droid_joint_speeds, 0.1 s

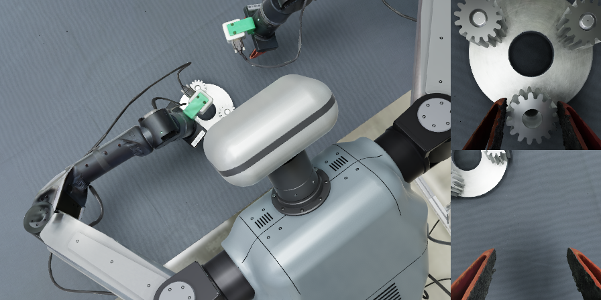R joints 24 130 -57 -20 -65 5, 391 -183 116, 12 32 -94, 94 -34 1, 60. L joints -12 154 -58 37 74 -19, 329 37 46, 8 -33 -94, -97 -23 0, 42. Camera 53 138 1361, 13 -10 -99, -59 -81 0

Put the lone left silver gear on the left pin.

[0.00, 0.00, 0.00, 0.00, 0.00, 0.00, 0.33, 0.03, 0.01, -0.02, 0.03, 0.00, 0.01, 0.70]
